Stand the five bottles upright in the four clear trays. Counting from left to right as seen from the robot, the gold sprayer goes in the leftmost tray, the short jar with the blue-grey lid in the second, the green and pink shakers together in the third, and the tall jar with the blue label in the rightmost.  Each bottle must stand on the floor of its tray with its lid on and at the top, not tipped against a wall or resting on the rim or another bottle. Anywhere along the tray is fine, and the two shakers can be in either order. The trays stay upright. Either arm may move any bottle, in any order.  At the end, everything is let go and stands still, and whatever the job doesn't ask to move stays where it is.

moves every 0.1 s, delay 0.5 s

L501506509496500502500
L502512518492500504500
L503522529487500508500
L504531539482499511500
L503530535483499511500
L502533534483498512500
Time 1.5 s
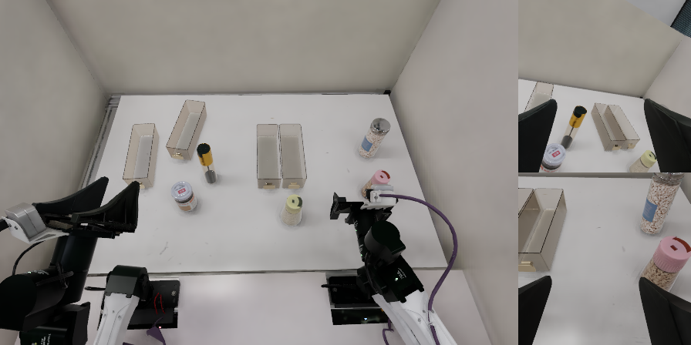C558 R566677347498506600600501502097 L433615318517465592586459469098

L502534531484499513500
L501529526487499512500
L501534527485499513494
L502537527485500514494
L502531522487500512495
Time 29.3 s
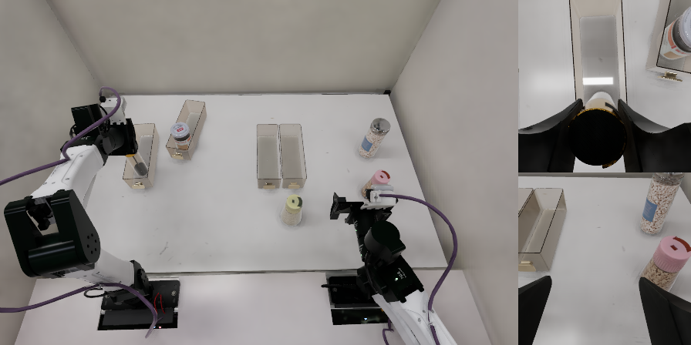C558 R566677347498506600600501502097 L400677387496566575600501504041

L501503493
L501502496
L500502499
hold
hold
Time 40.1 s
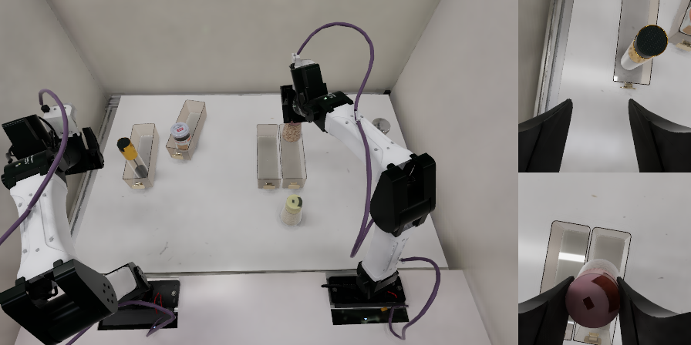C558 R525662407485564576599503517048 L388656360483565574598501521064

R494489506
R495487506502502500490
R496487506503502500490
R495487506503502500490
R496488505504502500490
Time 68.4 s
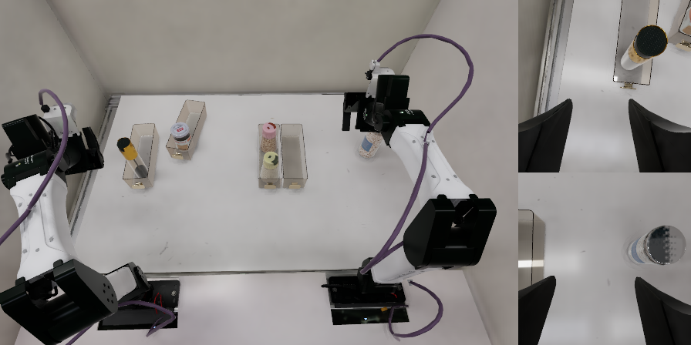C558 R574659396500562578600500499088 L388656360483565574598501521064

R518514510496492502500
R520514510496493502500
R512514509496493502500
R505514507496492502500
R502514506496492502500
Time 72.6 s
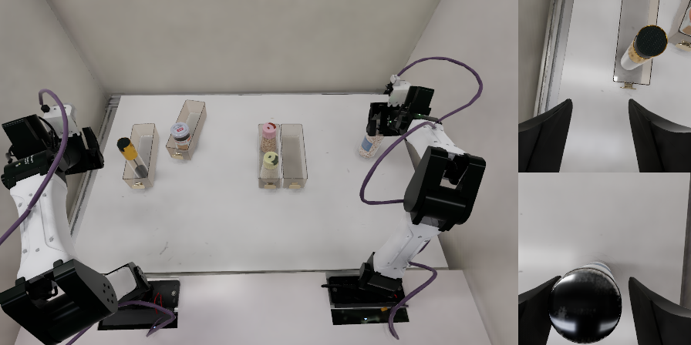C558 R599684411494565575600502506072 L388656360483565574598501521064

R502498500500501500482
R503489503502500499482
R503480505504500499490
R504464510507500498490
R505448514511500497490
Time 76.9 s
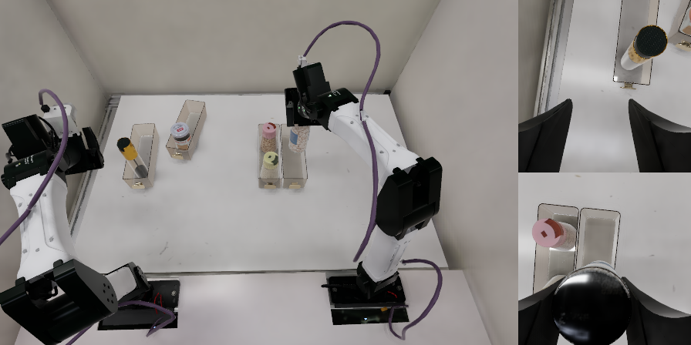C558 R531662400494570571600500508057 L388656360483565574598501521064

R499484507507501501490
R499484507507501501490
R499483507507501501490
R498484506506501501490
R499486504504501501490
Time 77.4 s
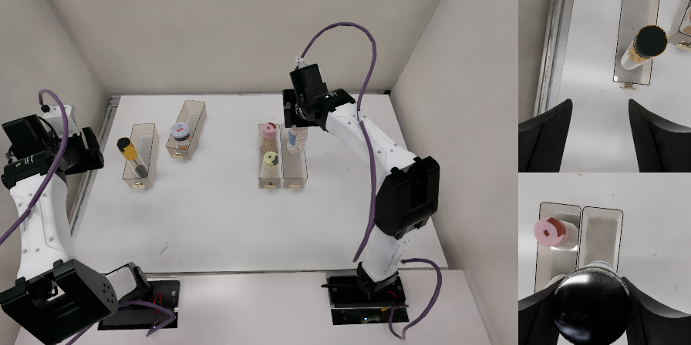C558 R530663400494570571600500508057 L388656360483565574598501521064

R499488502503500501490
R500489501
R500490501
R500490501
R500490501
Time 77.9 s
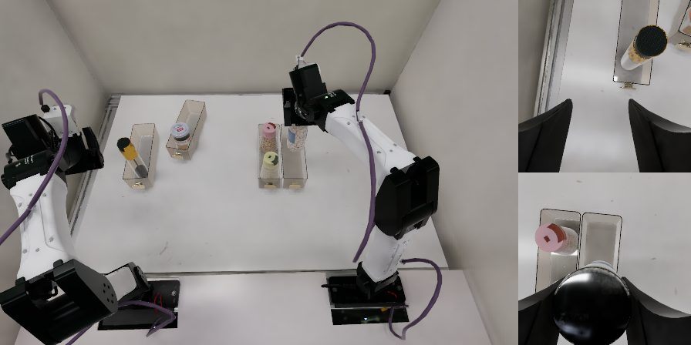C558 R530662401495568573600499507057 L388656360483565574598501521064

R500492501
R500494500
R501497499
R501498498
R501498498
R501498499
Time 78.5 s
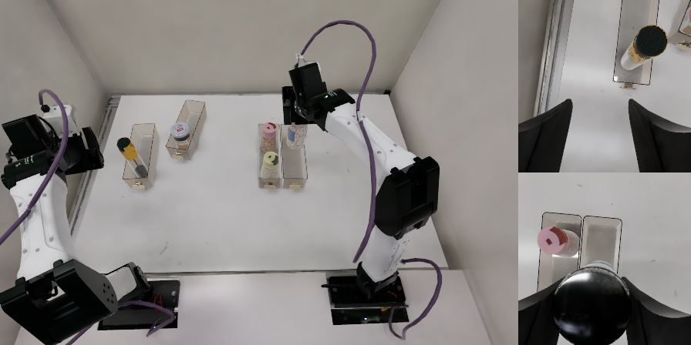C558 R529661402495567574600500507057 L388656360483565574598501521064

hold
hold
R500502499
R500502499
R500502499
R500503499
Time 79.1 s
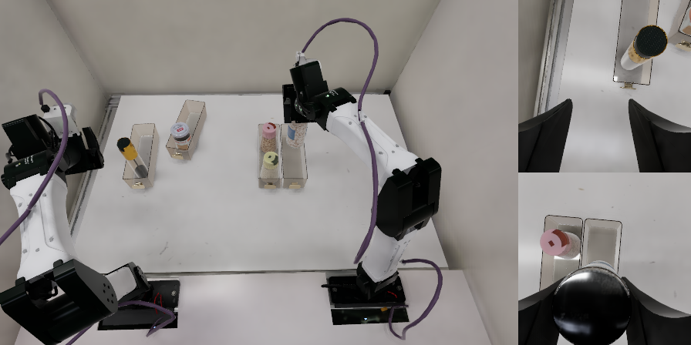C558 R529659402495566575600500507057 L388656360483565574598501521064

R500507500498501500490
R499512501497501501490
R498523503495501499490
R497534505492501498490
R496547506490501497490
R496558507487501495490
R496555506488501496490
R497549505494501498490
R498541504500500501490
R499539502503500502490
R501536499503500502490
R500523498505500503490
R499509501507500503490
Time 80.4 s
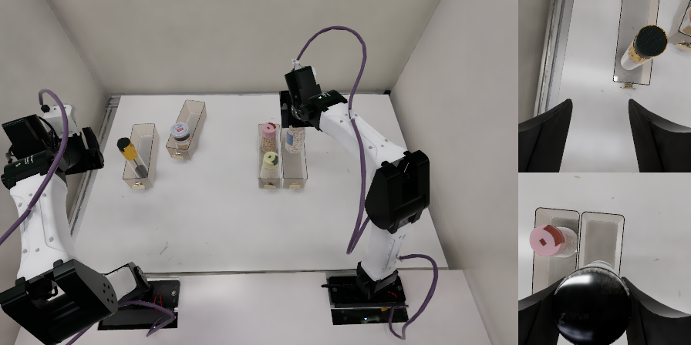C558 R529668403497571570600498506057 L388656360483565574598501521064

R499503501507499503490
R500504501505499503490
R502509498504500502490
R502514495
R502516494
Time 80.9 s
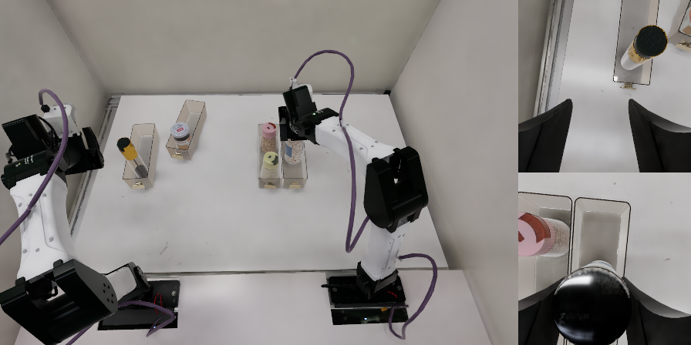C558 R529682402497571570600498506057 L388656360483565574598501521064

R502513496
R501509498
R501506498
R501507498
R502507497
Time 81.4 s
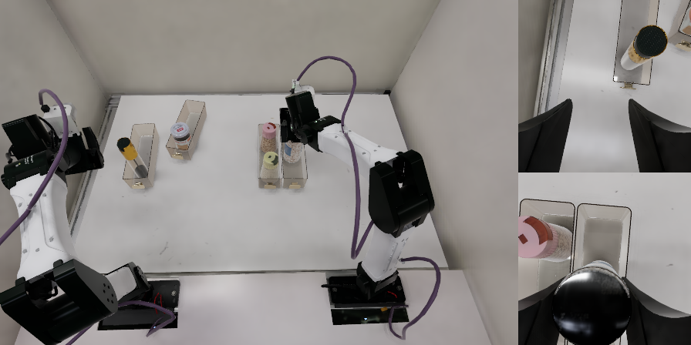C558 R529682402495567574600500506057 L388656360483565574598501521064

R501508496
R501507496
R501505498
hold
hold
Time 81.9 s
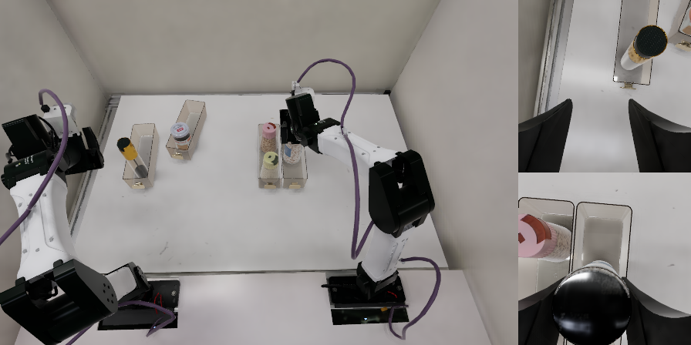C558 R529683403495566575600501506057 L388656360483565574598501521064

hold
hold
hold
R500500499500499500526
R499500499500499500526
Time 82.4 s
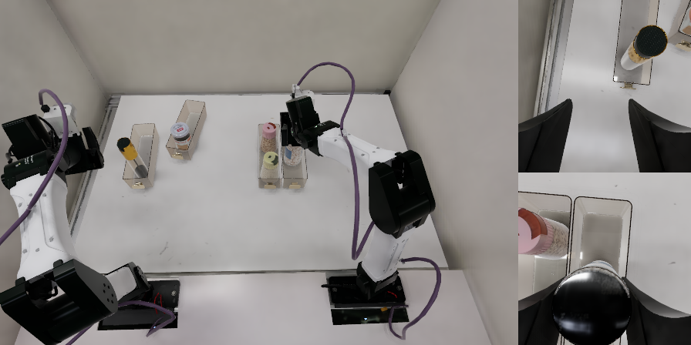C558 R530684402495566575600501506057 L388656360483565574598501521064

R499500499500499500523
R501508496497499498500
R503509491494499497500
R503502487493499496500
R503483482493500497500
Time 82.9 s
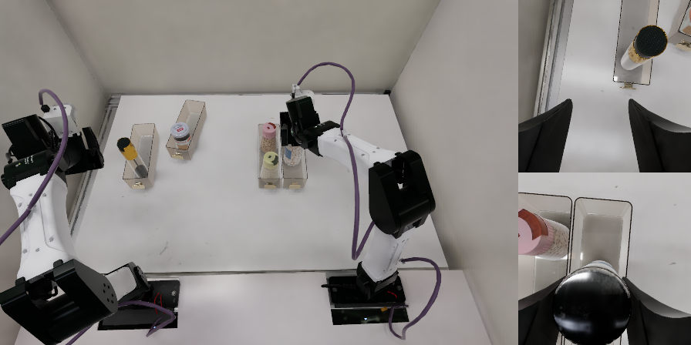C558 R529683402494565576600501506069 L388656360483565574598501521064

R503462479494500497500
R508447479497502499500
R513444478498504499500
R527465475496507498500
R539487475494509497500
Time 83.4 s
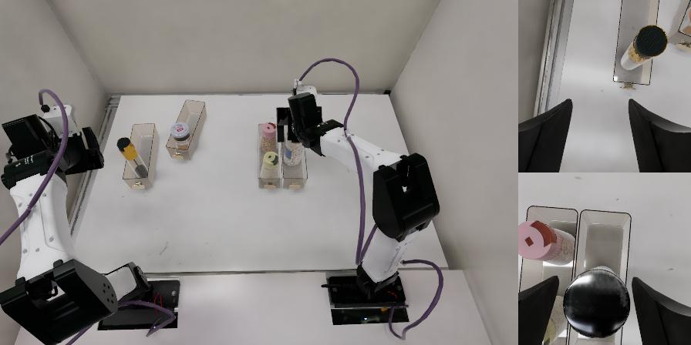C558 R529680402494563577600502507082 L388656360483565574598501521064

R543503479492510497500
R547512481492510497500
R543518482492509497500
R536521483492507497500
R529519485493505498500
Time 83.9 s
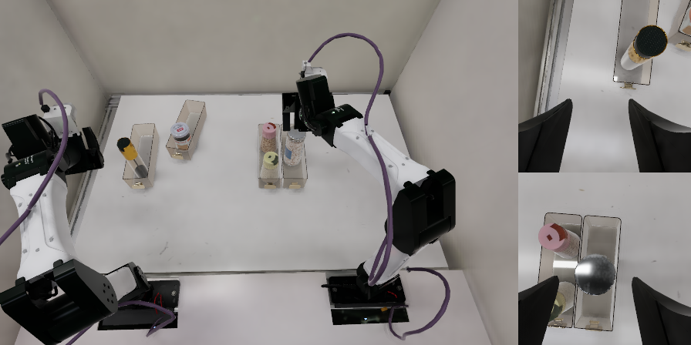C558 R532660397493561579600503506082 L388656360483565574598501521064

R521516488494504498500
R517515488494502498500
R514514489495501499500
R512514490495501499500
R512513491495501499500
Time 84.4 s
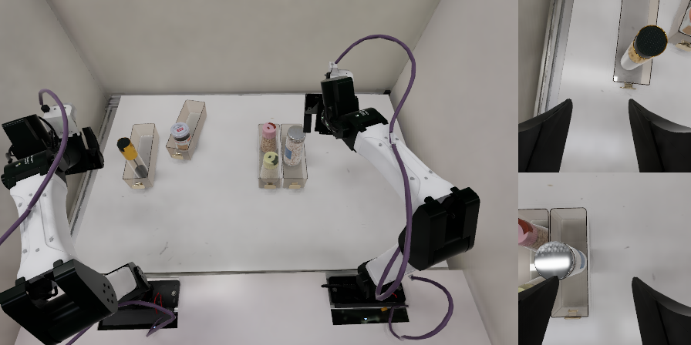C558 R547658393502562578600502495082 L388656360483565574598501521064

R509511493496501499500
R509512493495500499500
R510512492495500499500
R507511494496500499500
R504511494496500499500
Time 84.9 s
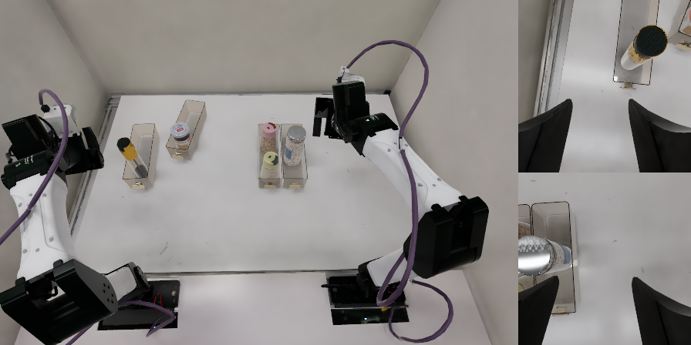C558 R554660390505563577600502491082 L388656360483565574598501521064

R501511495496500499500
R501511496496500499500
R501511497496500499500
R501511497496500499500
R500511497496500499500
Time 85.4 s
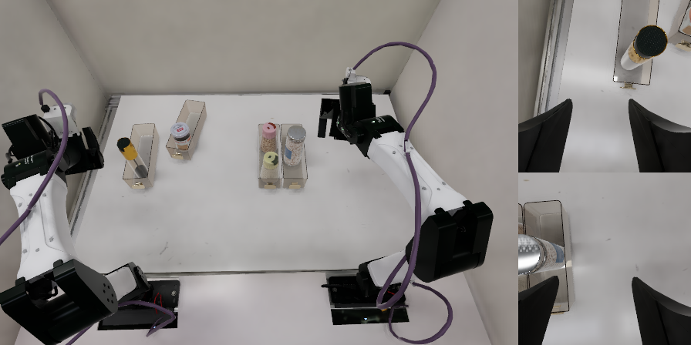C558 R557660389506563577599502490082 L388656360483565574598501521064

R500509497496500499500
R501508498497500499500
R501507498497500499500
R501507498
R500506499
R500505500
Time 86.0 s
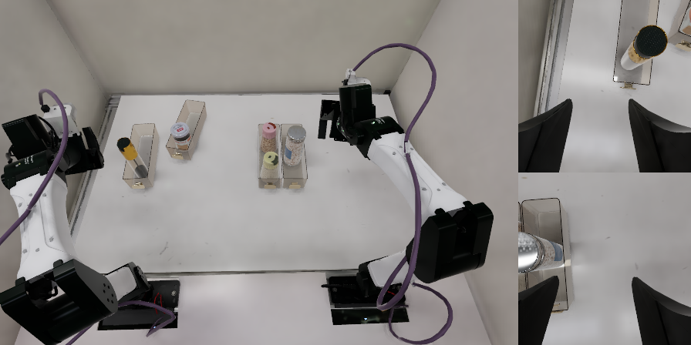C558 R557661388507564577599502490082 L388656360483565574598501521064

R500504500
R500503500
hold
hold
hold
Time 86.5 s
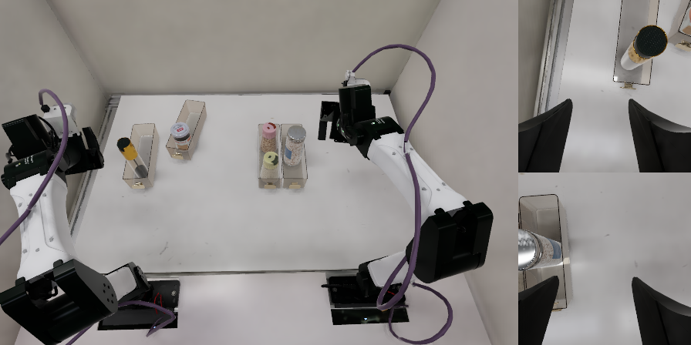C558 R557662388507565576599501490082 L388656360483565574598501521064

hold
hold
hold
hold
hold
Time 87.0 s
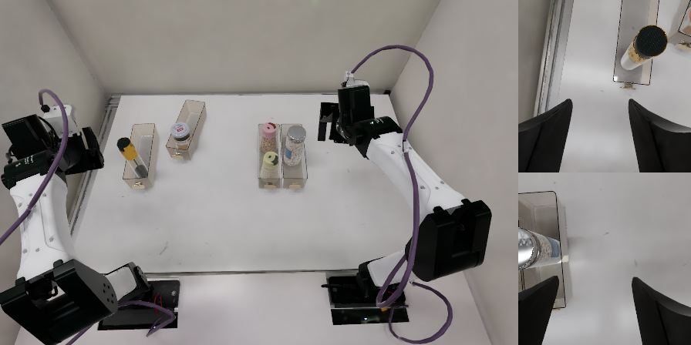C558 R557663388507566575600500490082 L388656360483565574598501521064

hold
hold
hold
hold
hold
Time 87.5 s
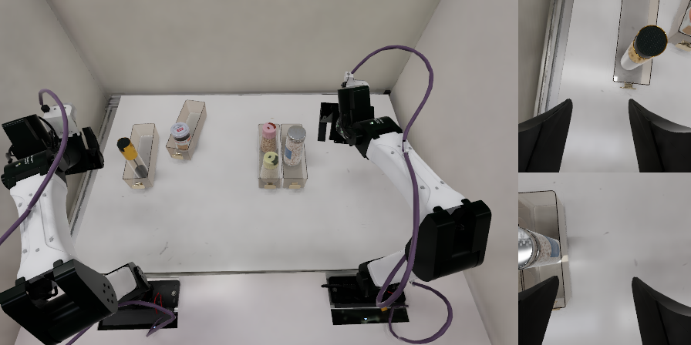C558 R557663387507566575600500490082 L388656360483565574598501521064

done
